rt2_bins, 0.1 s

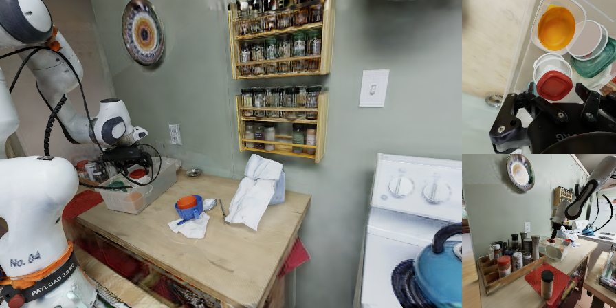R 444 266 116, 20 17 -96, -56 83 3, 87. Camera -91 -590 519, 78 51 -35, 52 -85 -8

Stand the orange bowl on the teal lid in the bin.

0 128 128 130 128 128 128 0
